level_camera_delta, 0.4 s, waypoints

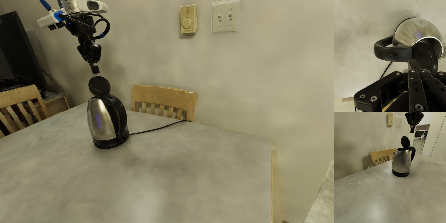R -264 104 587, 2 100 1, -74 1 67, 0. Camera 427, -4 44 90, 100 8 0

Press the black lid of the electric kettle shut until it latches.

R499496505499502503500
